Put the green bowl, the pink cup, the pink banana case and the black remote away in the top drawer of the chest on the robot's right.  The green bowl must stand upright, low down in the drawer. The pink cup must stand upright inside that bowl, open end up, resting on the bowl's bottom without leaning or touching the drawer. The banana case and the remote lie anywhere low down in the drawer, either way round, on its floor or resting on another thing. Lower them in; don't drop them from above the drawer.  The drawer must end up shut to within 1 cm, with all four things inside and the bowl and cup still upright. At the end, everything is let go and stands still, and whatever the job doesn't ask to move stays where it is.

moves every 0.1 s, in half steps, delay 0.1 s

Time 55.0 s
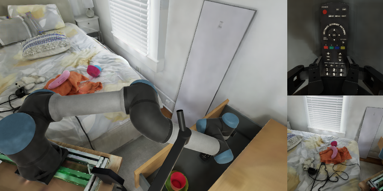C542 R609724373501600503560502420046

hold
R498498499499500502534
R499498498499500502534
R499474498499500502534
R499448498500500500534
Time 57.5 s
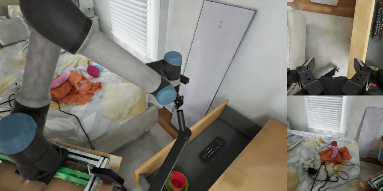C542 R535653402509600504567497425080

R251470596502492488500
R251472596503492490500
R251472596503492490500
R251472596503492490500
R249472595503492490500
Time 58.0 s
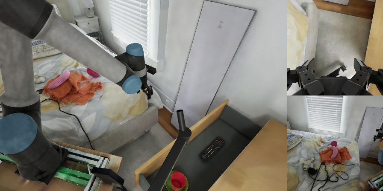C542 R497649417514599505569494428080

R250474593502492488500
R250474593502492488500
R252474594502492488500
R252474594503492489500
R252474594503492490500
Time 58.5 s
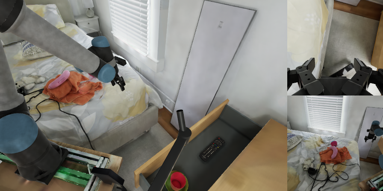C542 R460646432519598506572491431080

R250474593503492490500
R250474593503492490500
R249472595503492490500
R251472596503492490500
R251474596503492490500
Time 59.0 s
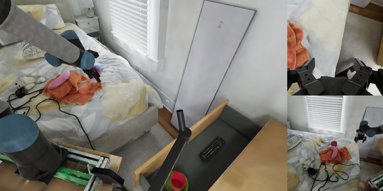C542 R423642447523597508574488434080

R251476596501492490500
R249478595502490486500
R249478595503486484500
R249486595502488486500
R249492595503492490500
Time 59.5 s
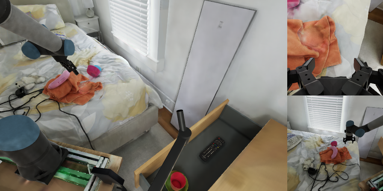C542 R386639462529595510577484438080

R271514587502496494500
R292534579
R340552560
R380564543
R425552527
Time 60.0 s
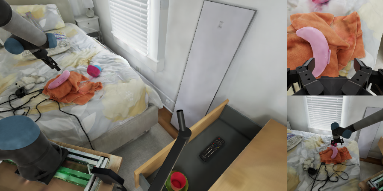C542 R353642475531594511578481440080

R456536514
R477520508
R491510503
R495504503
hold
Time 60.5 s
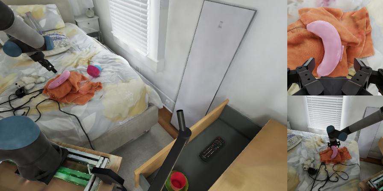C542 R346647477532594511578481440080

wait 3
R509512511496494499500
R518526522492488498500
R531546537489482497500
R540562546485478495500
R543572543487482496500
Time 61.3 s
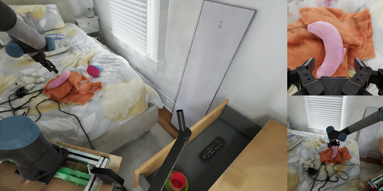C542 R347650479532594510580479443080

R541578536490486497500
R538576526494492498500
R533572516
R524554509
R517536505
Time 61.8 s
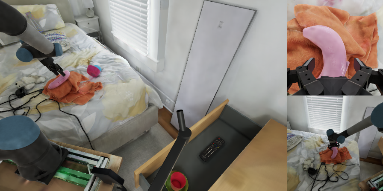C542 R352661485533594508583476450080

R510522501
R507512498
R505506497
R503502497
hold
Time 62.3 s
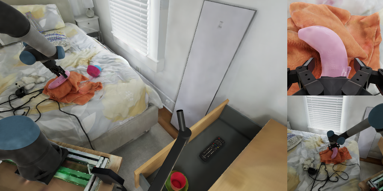C542 R354664485533594508583476450080

hold
hold
R498496499
R498496501
R498496501
R498496501
R498496501
R497496503
R499496504
R499496504
R499496502
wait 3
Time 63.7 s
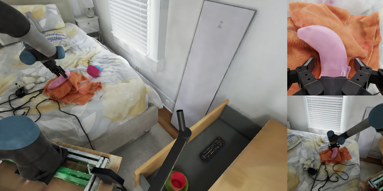C542 R354664485533594508583475450080

hold
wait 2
R500502500500500500460
R500500500500500500460
R500500500500500500460
R500500500500500500460
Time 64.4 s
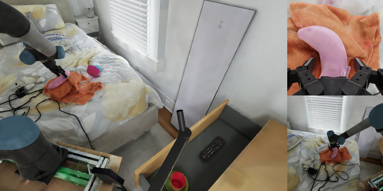C542 R354664485533594508583476450072

R500478500500500500460
R500456500500500500460
R508416494500500500460
R516382490500500500460
R562378460500500500460
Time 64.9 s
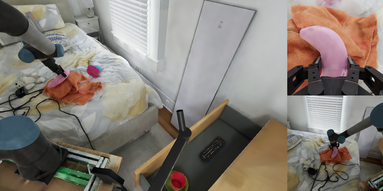C542 R354660485533594508583476450048

R604386433
R628422416503524503490
R639456408506550506490
R657484397510562509490
R672504387510568509490
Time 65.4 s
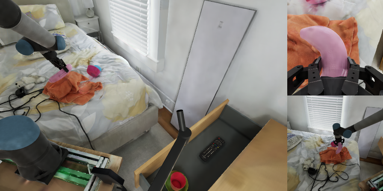C542 R368645476532594507579477443048

R686516377510566509490
R697520370510564509490
R700524366510562509490
R702524365510560507490
R703526363510560507490
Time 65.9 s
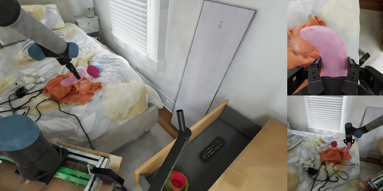C542 R396647458529596501556484419048

R703526363508560507490
R703526363508560509490
R703526363508560509490
R703526363510560509490
R701526363510560509490
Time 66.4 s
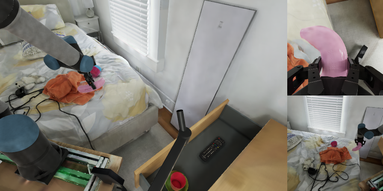C542 R427650438525597498529490405048

R701526361510560509490
R701526361510560509490
R701526361510560509490
R703526363508560509490
R703526363508560509490
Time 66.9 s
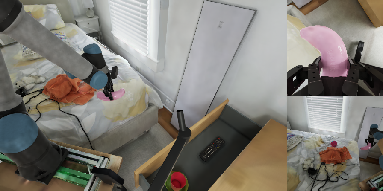C542 R458654418519598496499496400048

R701528363508560509490
R701528361508560509490
R703528361510560509490
R703528361510560509490
R703530361510560509490
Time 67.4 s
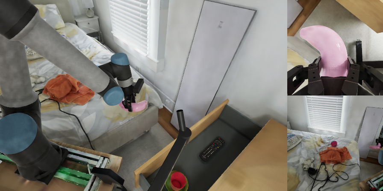C542 R488657398514599495468500405048

R703530363510560509490
R703530363510560509490
R703530363510562509490
R703532361510562509490
R703532361510562509490
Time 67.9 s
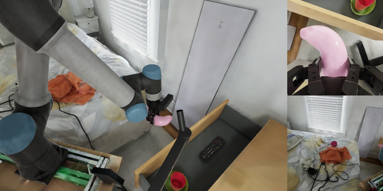C542 R519661379509600497440503420048

R703532361509560511490
R701532363509560511490
R698532364509558511490
R682530376508554509490
R667528386508550509490
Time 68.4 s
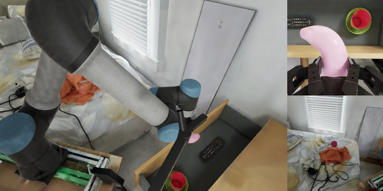C542 R550664359503600500418503442048

R635526405506542506490
R609522424505534506490
R572518449503522505490
R543516467503514505490
R522512482501508502490
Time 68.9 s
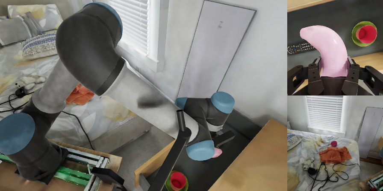C542 R570666346501600502408502460048

R509512490
R502510492
R499510496
R499508496
R499506498
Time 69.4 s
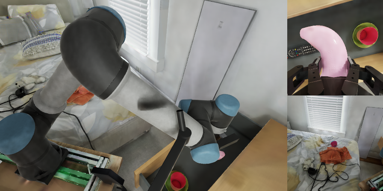C542 R572667344501600503407502462048

R498504499
hold
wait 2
R499520502
R499540502
R499578504
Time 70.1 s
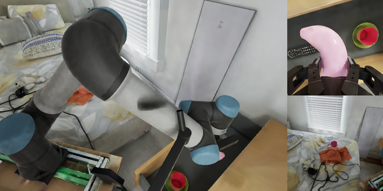C542 R572668344500600503407502463048

R499610504
R498646506
R498674508
R498682508
R500684508
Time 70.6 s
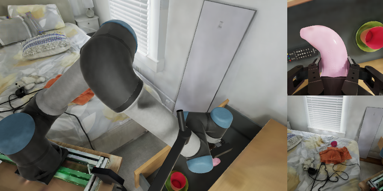C542 R572686344500600503407501463048

R500662508
R500640506
R500612506
R501590504
R501574504
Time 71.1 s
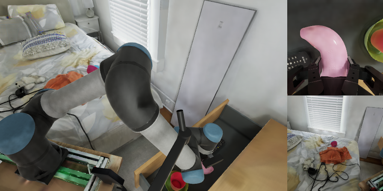C542 R572709345500600503407501463048

R503564505
R503558505
R503556505
R501542504
R501528504
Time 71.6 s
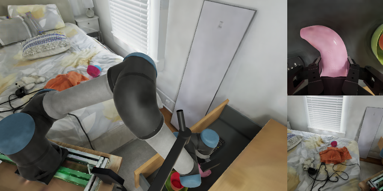C542 R572719345500600503407501463048

R501514502
R501506502
R501502502
hold
hold
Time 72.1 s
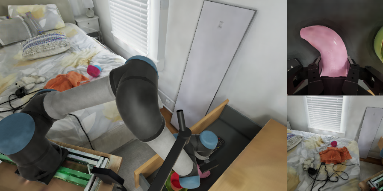C542 R572722345500600503407501463048

hold
R502498501500500500524
R500498500500500500524
R500476500500500500524
R501454498500500500524
R499408498500500500518
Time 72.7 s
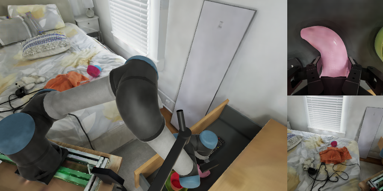C542 R572722345500600503407501463061

R501368496
R499322496
R499290496
R490274518493496496500
R481266542485490493500
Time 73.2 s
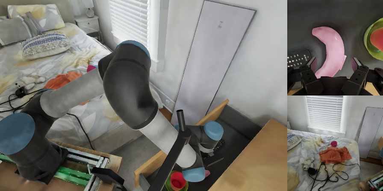C542 R572702345500600503407501462072

R462298589466478481500
R448330630449468474500
R439374651441464467500
R436408660439462467500
R445436640449468470500
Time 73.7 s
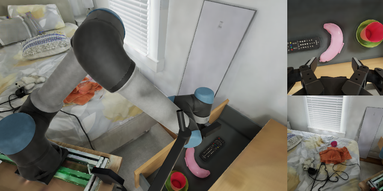C542 R566675359510598485413501451072

R454454618458474475500
R470468579470482482500
R481478549483490488500
R490484526490494493500
R495488511495498496500
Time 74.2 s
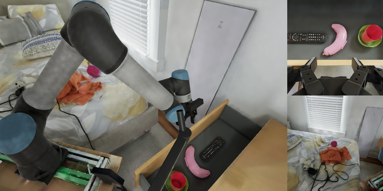C542 R560669375524591467420500440072

R497490503
R498492501
R500494500
R500494500
hold
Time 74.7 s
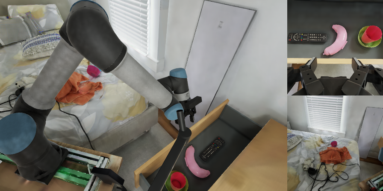C542 R560668377525591466420500440072

hold
hold
hold
hold
hold
R490512512495500496460
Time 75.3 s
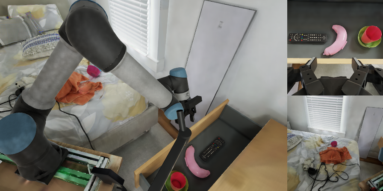C542 R560668377525591466420500440072

R482520526490500491460
R465538548478500483460
R450556566469500478490
R448586568464500474460
R449612564461500471460
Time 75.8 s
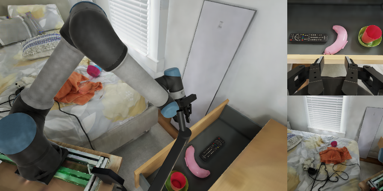C542 R557670381531586459420500440038

R466622544464500474468
R480626523468500476469
R501604498476498482482
R515582477485498489500
R523556467492500493500
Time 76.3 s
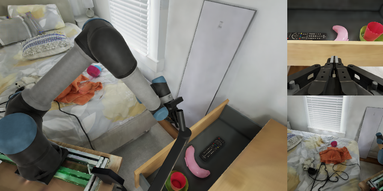C542 R553686387541573446420500440001

R526536464
R524522463
R523514465
R523512467
R523510467
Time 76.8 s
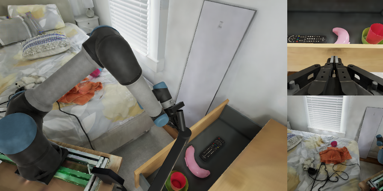C542 R556691382543571444420501440001

R523510467
R526510464
R534510452
R544510438
R562510414
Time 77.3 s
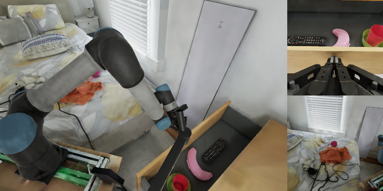C542 R560691377543571444420501440001

R576512396
R590512377
R600512365
R604512356
R608512351
